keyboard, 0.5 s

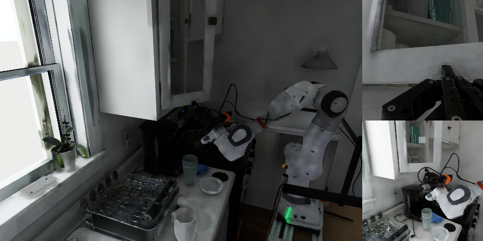R 68 359 1134, -57 -62 54, 69 -1 72, 0. Camera 879, 0 37 93, 100 0 0

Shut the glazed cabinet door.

> a38 w38 k2 e1 l3
